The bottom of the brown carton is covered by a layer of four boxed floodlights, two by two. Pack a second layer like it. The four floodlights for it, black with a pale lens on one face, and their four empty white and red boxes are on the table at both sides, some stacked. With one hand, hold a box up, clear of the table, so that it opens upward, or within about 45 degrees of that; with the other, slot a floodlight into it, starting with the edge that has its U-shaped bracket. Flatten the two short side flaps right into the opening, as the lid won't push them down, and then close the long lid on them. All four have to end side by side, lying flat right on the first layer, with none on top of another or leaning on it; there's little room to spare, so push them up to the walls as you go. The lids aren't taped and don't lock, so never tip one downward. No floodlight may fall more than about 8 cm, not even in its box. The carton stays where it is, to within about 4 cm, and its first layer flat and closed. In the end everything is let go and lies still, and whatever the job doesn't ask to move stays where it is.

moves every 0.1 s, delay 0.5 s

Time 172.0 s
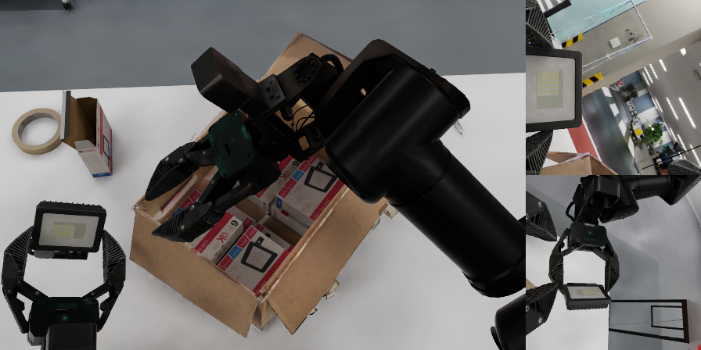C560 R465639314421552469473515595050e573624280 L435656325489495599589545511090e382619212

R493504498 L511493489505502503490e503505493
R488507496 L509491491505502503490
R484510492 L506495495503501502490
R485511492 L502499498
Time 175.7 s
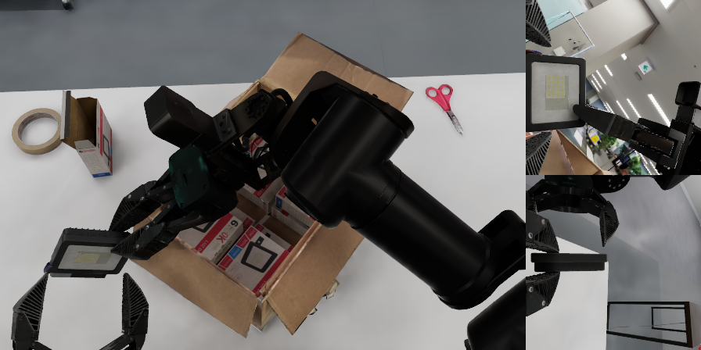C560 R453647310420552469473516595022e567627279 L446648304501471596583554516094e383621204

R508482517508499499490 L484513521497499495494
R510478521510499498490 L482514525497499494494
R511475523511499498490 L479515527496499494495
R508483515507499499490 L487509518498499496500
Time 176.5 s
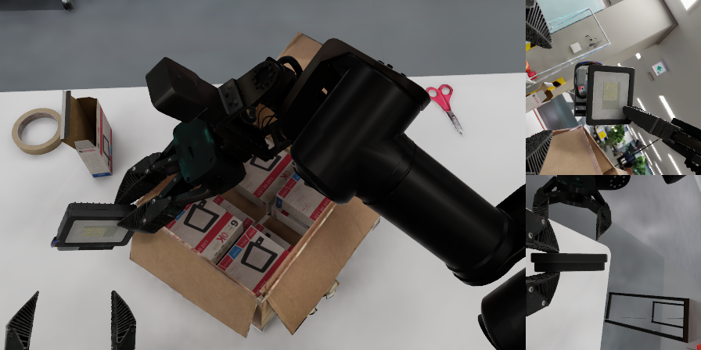C560 R456638318422558475471503596022e569620284 L438657307497479598588545512089e384622202

R509485517507500499490 L486509518498499496495
R512482523509499499490 L484514523496499494500
R515477528510499499490 L480514527497499494500
R511485519506500499490 L487509518498499496500
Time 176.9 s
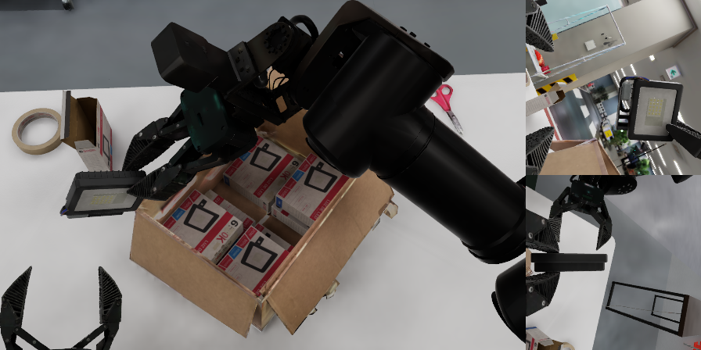C560 R461630326423561481469491595022e571614287 L432663315494484599592538512084e386624203

R510485518507500499490 L485510518498499496495
R512481522509499499490 L484514523497499494495
R514477527510500499490 L479515527496498494500
R510485519507500499490 L487508518498499496500
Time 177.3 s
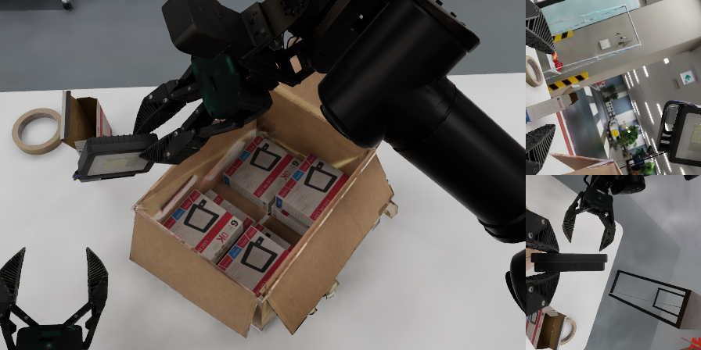C560 R465623335424564487467480593022e573608289 L425668323492489599594531511080e387627206

R508488514505500499490 L491509520498499496495
R508488514505500499490 L494517526495499493495
R508487515505500500490 L493514526496499493500
R504493508 L504514523497499493490e517515510
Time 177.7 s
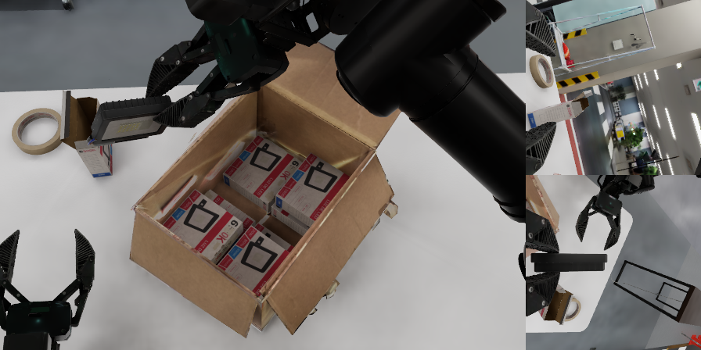C560 R469616343425566494466470589022e574603291 L418674332489495599597523512075e390630209

R502497504 L514517523496498493491e521517511
R501498502 L518517521496498493493
R500498501 L510509514498499496500
R500498501 L509506510498500497500
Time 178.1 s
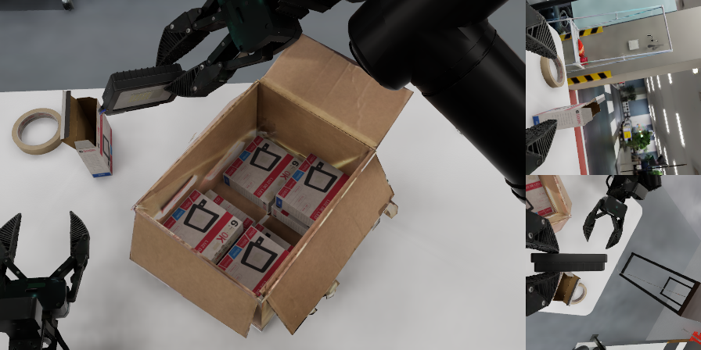C560 R472611349426567498465464586022e574600292 L414679341487501599598515512071e394633213

R500498501 L510508510498500497500
L513506510499500497500
L509506508498500498500
L507505506
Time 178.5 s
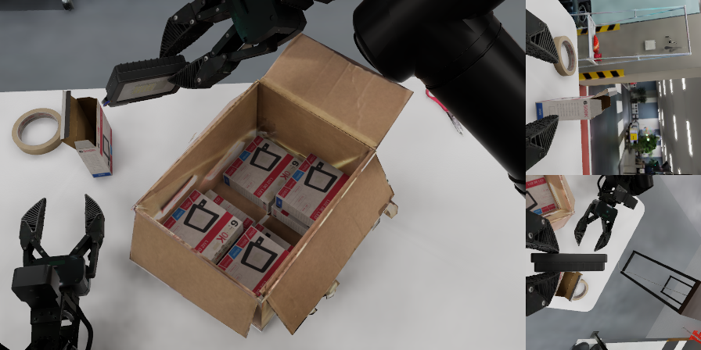C560 R472611350426567499465464586022e574599292 L420685349486507599599507514062e400638218

L507503505499500499500
L507504505499500498500
L505503504
L505503504
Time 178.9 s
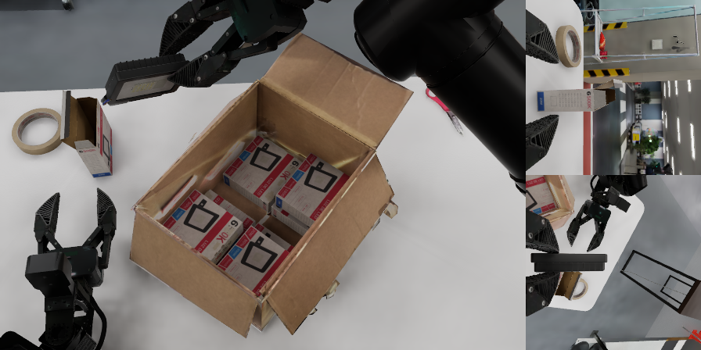C560 R472611350426567499466463586022e575598292 L423688352486510598599503514062e404640221

L505503504499500499500
L505502503
L503500502
L503500501
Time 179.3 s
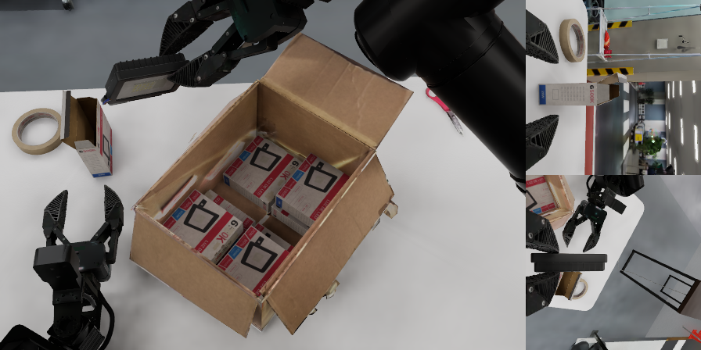C560 R472611350426567499466463586022e575598292 L425690354485511598599501515062e406641222

hold
hold
hold
hold
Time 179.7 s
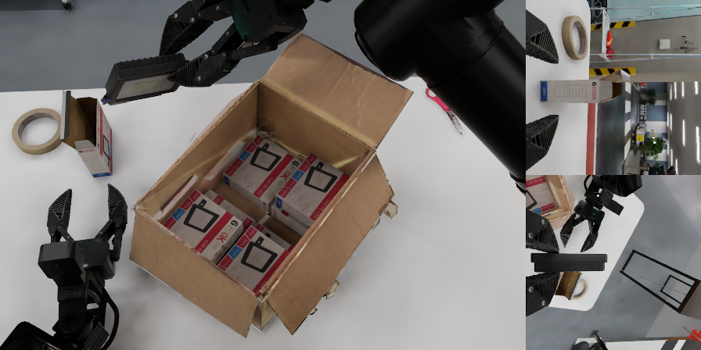C560 R472611350426567499466463586022e575598292 L426690355485512598599500515062e407642224

L501502508500499500500
L500503516
L499503524501498500500
L495503529500497500500
L495502528
L492501527
L492502526
L494502526
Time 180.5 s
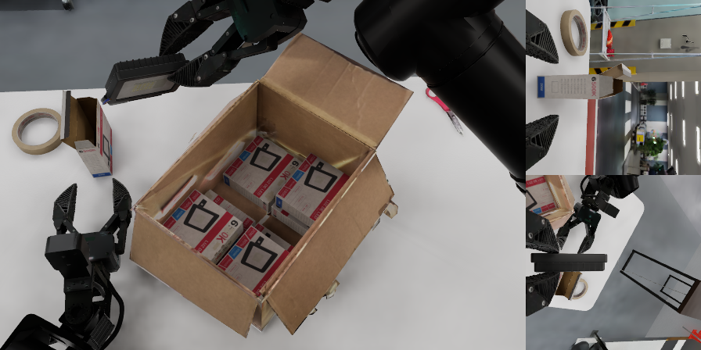C560 R472611350426567499466463586022e575598292 L427692361484512598599500516062e411643228

L495500515501499500460
L495499504501499500460
L497501500500499500465
L499500500500500500483
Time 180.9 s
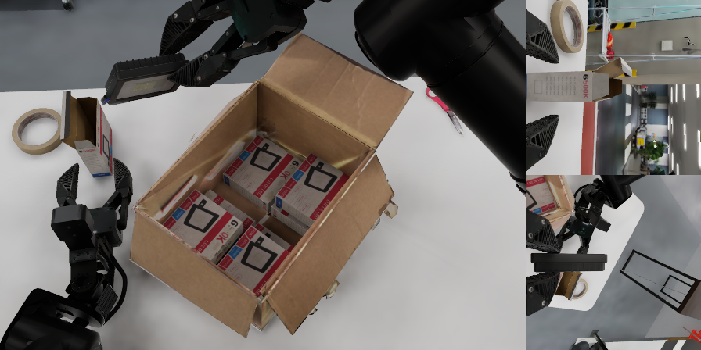C560 R472611350426567499466463586022e575598292 L425694372483513598599500517062e419643236

L499500500500500500483
L499500500500500500483
L500485500
L500471500
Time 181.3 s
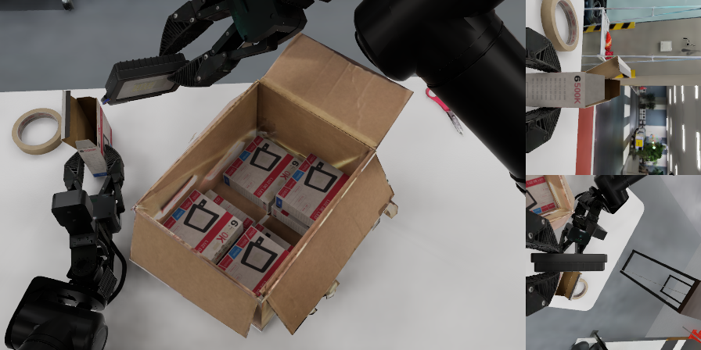C560 R472611350426567499466463586022e575598292 L424694375482512598598500518037e422642241

L506465498501506502490
L511471494500511504490
L511477491499515505490
L513479490499518506490
L512480489499519508490
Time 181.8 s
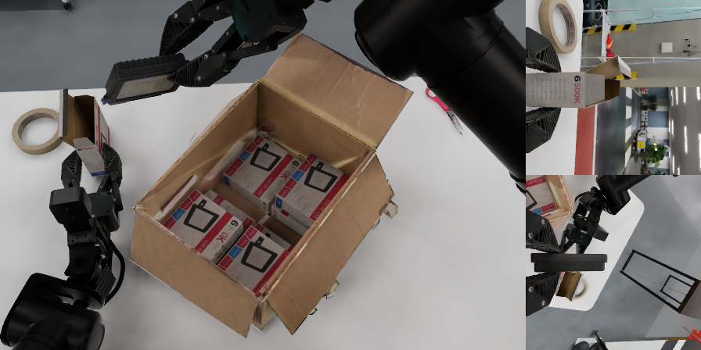C560 R472611350426567499466463586022e575598292 L422688375481512597598501519037e417641239

L512478490499518508490
L512477491500518507490e477483492
L512477491500519507490e481483493
L508478491499517507490
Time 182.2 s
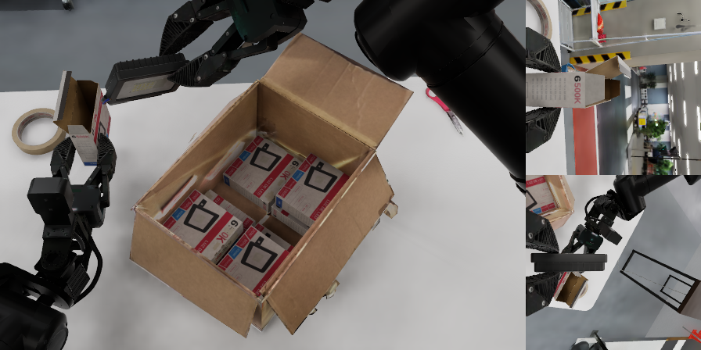C560 R472611350426567499466463586022e575598292 L427679372501514599600508498037e403635233

L508477492500517508490
L511476492500518508490
L510479491499518508490
L509477491500518507490
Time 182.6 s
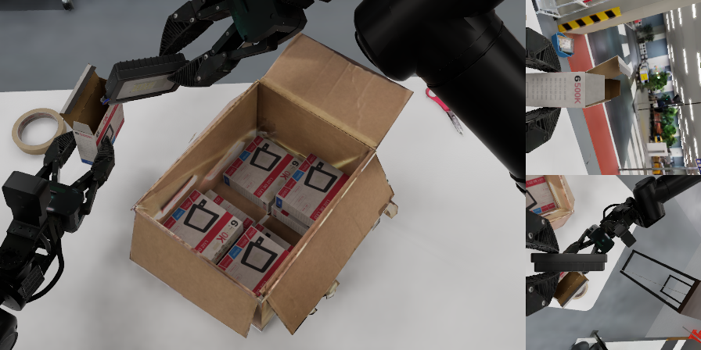C560 R472611350426567499466463586022e575598292 L433671368527518595594518470037e393627230

L509477491500517507490
L508479492500517508490
L508478492500518508490
L508478493500517508490
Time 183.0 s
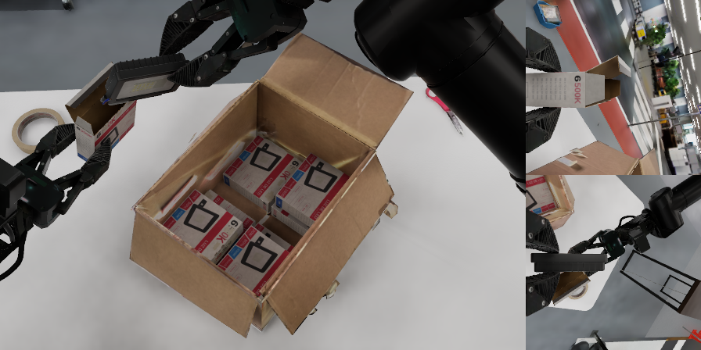C560 R472611350426567499466463586022e575598292 L437664364549524584580527446037e387620230

L507478493500517508490
L507481494500515506490
L506483496500512505490
L503490498500507503490
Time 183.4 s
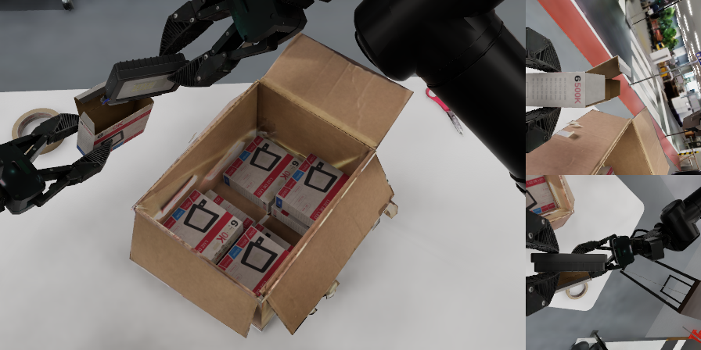C560 R472611350426567499466463586022e575598292 L442656359567532567559533426037e384613233

L501494501
hold
hold
hold
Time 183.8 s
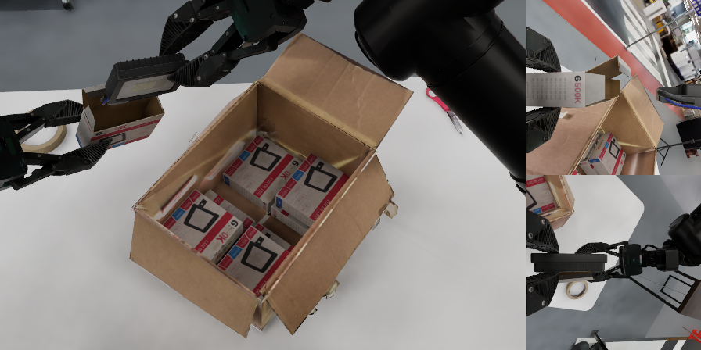C560 R472611350426567499466463586022e575598292 L445649355577540550537536414037e385610238

hold
R496506502
R493512504500499499490
R490518504
R488521504
R489522504
R489522503
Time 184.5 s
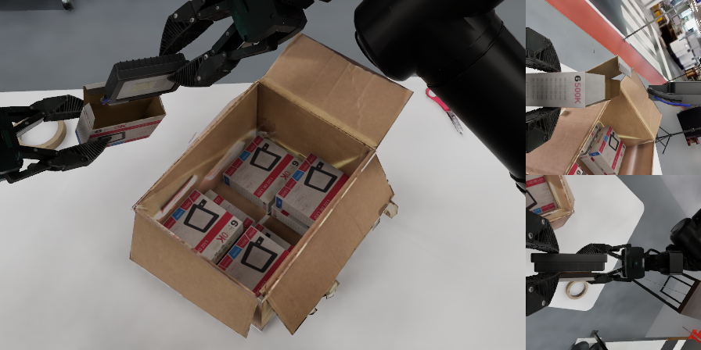C560 R472611350426567499466463586022e574599293 L445648355577540549535537414037e385609239

R501516505
R513511507
R504503502
R489497494
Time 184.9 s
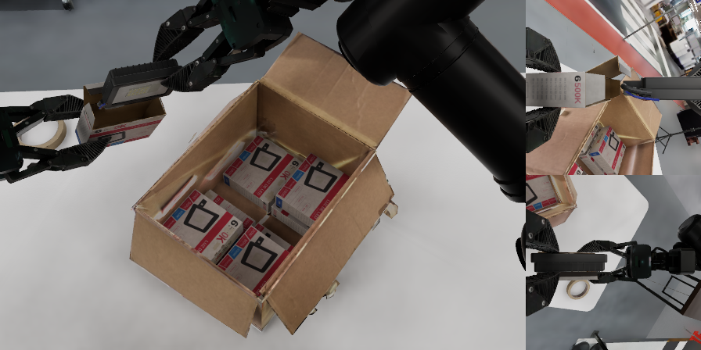C560 R468618353426567499465463586022e571600293 L445648355577540549535537414037e385609239

R482504493
R485515500
R490521503
R491519502
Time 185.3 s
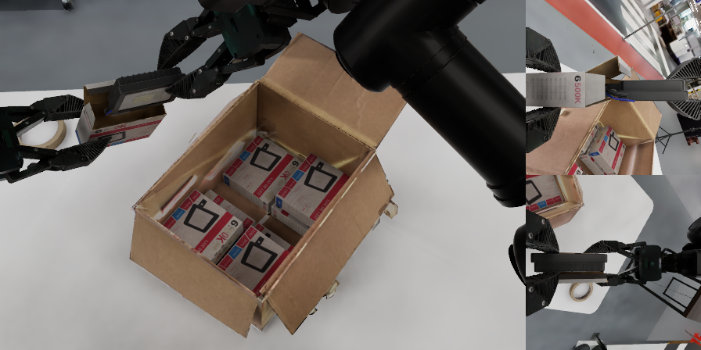C560 R470623355426568499465464586022e570602292 L445648355577540549535537414037e385609239

R492515501
R495509500
R496508500
R495508500
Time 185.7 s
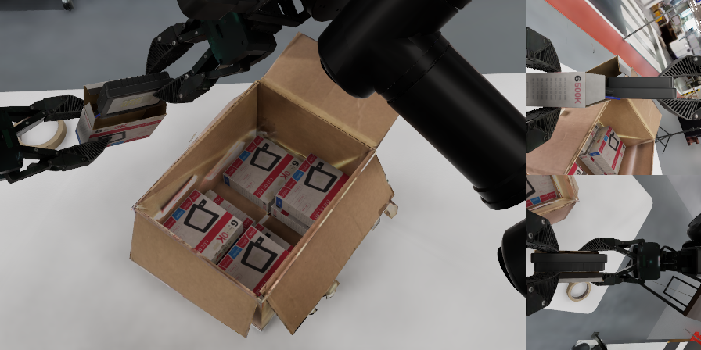C560 R464626355426568499465463586022e568603292 L445648355577540549535537414037e385609239

R495509499
R495509499
R495508500
R495509500
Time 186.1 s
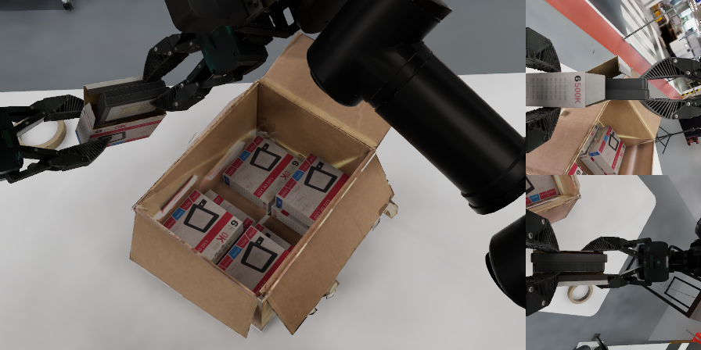C560 R463630355426567499465463586022e566604292 L445648355577540549535537414037e385609239

R496506499
R497504498
R498502499
R498502499
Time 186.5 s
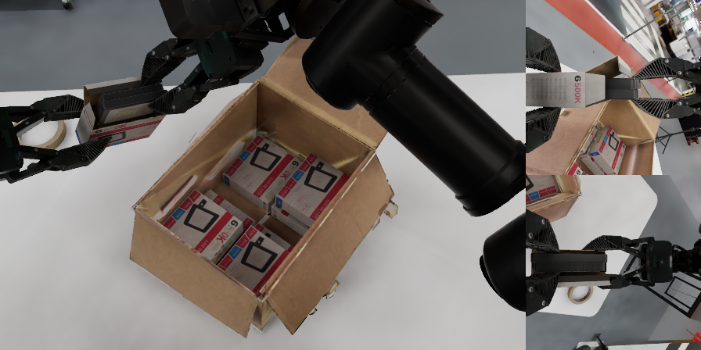C560 R461633356426568499465463586022e564605292 L445648355577540549535537414037e385609239

R498501498
R498501498
hold
hold
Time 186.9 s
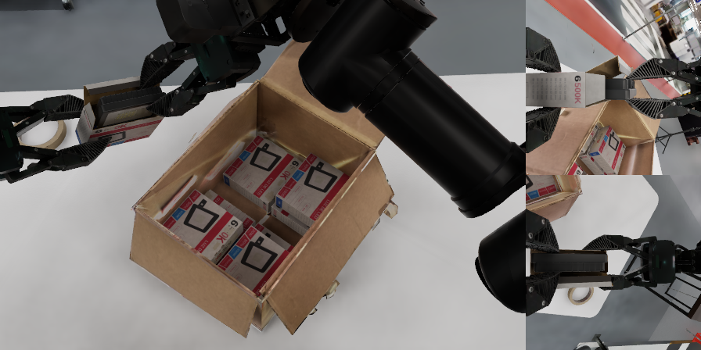C560 R461634356426568499465463586022e564605292 L445648355577540549535537414037e385609239

hold
hold
R500500500500500500514
R500500500500500500508
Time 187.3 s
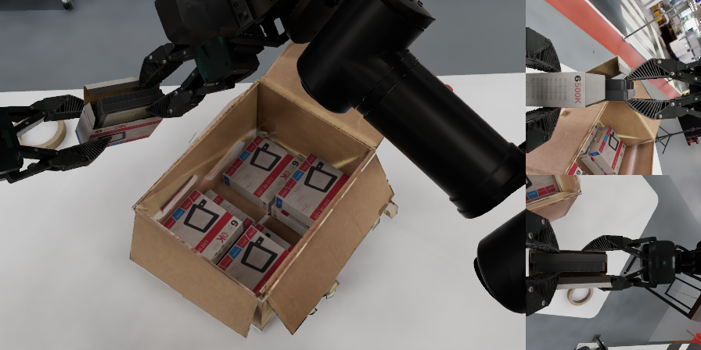C560 R460634356426568498465464586022e563605292 L445648355577540549535537414037e385609239

R501500500500500500506
hold
R508490495
R516481489501501499500 L500498500
R527482491502504496507 L505494499500501502490
R534488493503506493507 L508490499499501503490
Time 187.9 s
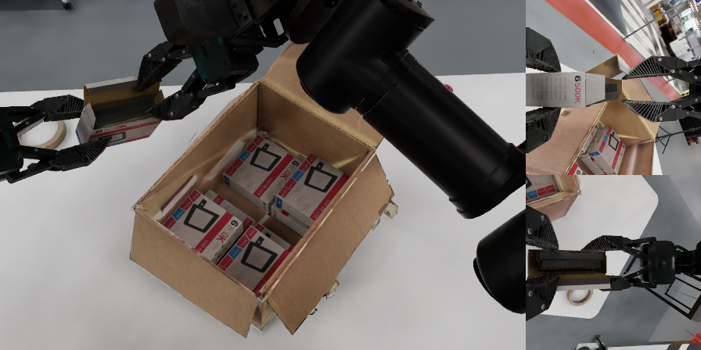C560 R460634356426568498465464586029e564605292 L445648355577540549535537414037e385609239

R530492496503505493505 L508489499
R528496496503506492511 L510488498499502503490
R528500496503507492510 L511487498499502504490
R524500496503505493507 L512484499500502503490
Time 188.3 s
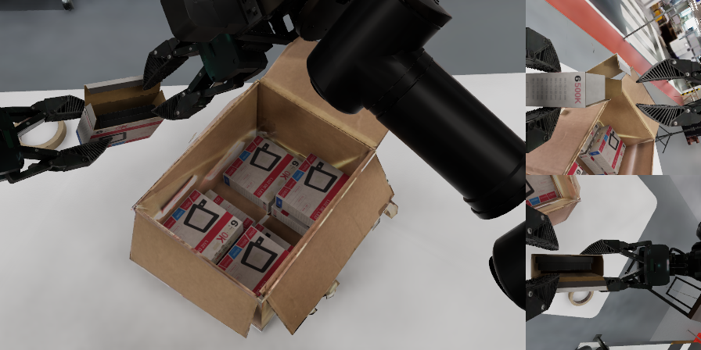C560 R466629353428570501466464587030e569604291 L446647355577541548535537414037e385608239

R520501498503504494500 L508489498500501503490
R513500499502503496500 L505494499
R511500498501503496506 L505494499500501502490
R511501498501503496506 L505494499499501502490
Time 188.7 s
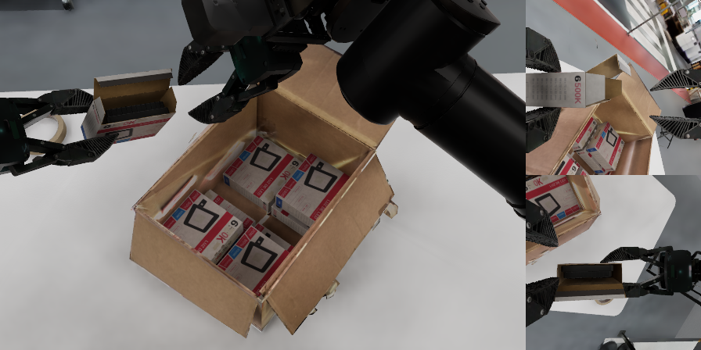C560 R478628351437577510470464588042e578603290 L450642355576545546531537412037e384606240

R510501499501502497500 L506493499
R510501500501502497500 L505494499500501502490
R509500500501502497500 L505495499
R508500499501502497500 L506494499499501502490
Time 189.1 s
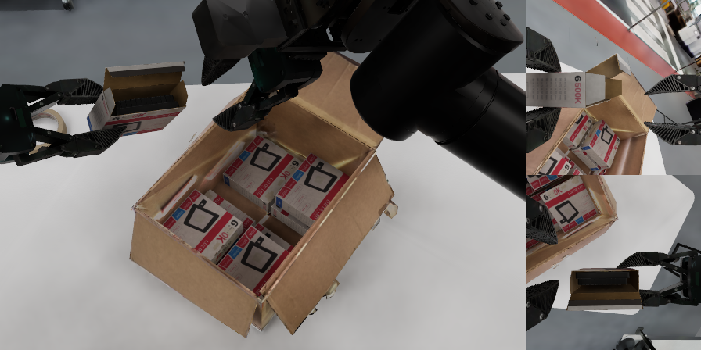C560 R484628351443580515473463589045e582601289 L453639354575548545529537412037e384603241

R507501500 L504497499
R504500500 L503497500
R503500500 L501499500
R502500500
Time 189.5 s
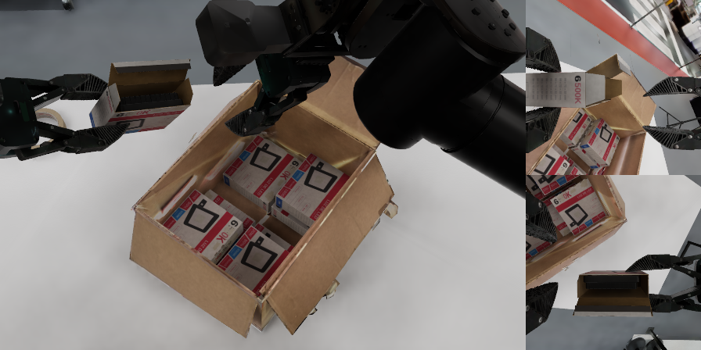C560 R487629350446582518474463589049e584600289 L455636354575550544527537411037e384602242

R502500500
R502500501
R502500501
hold
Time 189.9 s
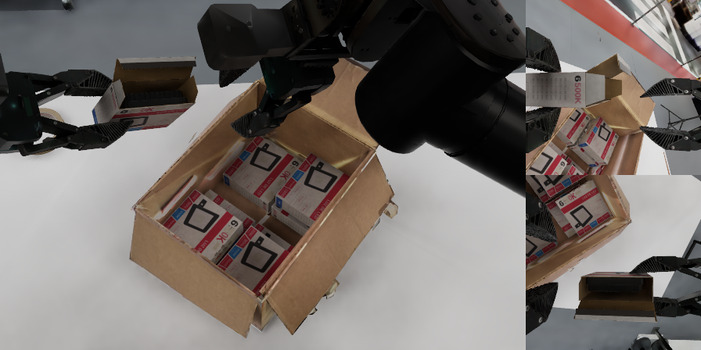C560 R489629350448583519474463589049e585600289 L456635354575551543526537411037e384601243

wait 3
R498505504
R495510508
R488518509
R484524508
R478513498
R474498490
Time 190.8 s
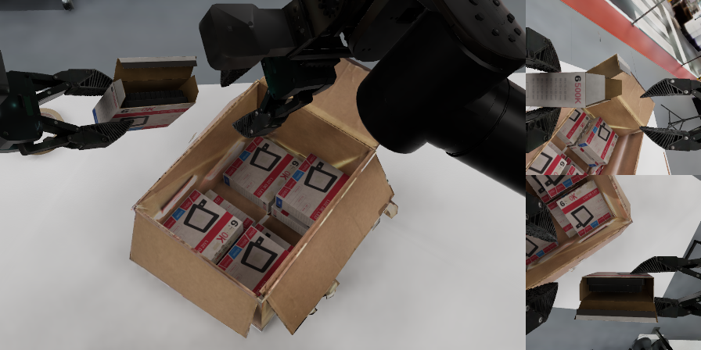C560 R489630351448583520474463589049e584600289 L456635354575551543526537411037e384601243

R470492489
R471494490
R480499494
R489502498
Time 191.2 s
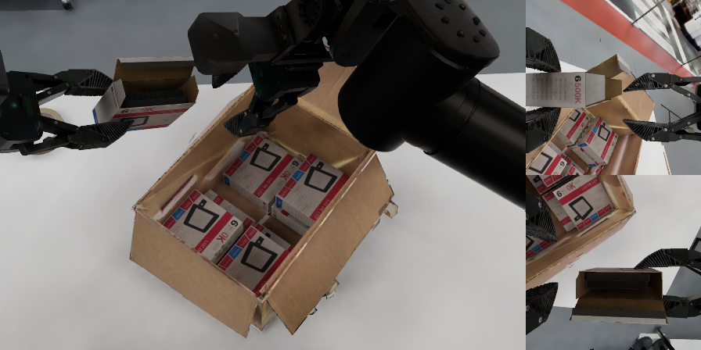C560 R484636354449583520475464590049e580601290 L456635354575551543526537411037e384601243

R500486493
R504467484
R491465484
R476476486
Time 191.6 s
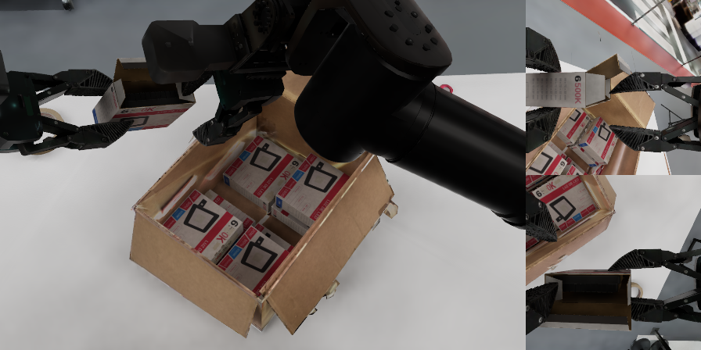C560 R474634350448583519474463589049e574601292 L456635354575551543526537411037e384601243

R467483483
R479489489
R480489490
R475487488
